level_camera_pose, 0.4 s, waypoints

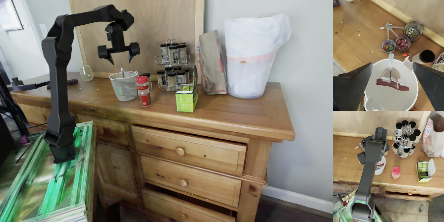R -238 166 907, -15 83 53, 97 1 26, 73. Camera 344, -3 45 89, 100 8 0
R441541477485583553597501526073

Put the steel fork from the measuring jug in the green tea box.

R439547481485583554597501525041
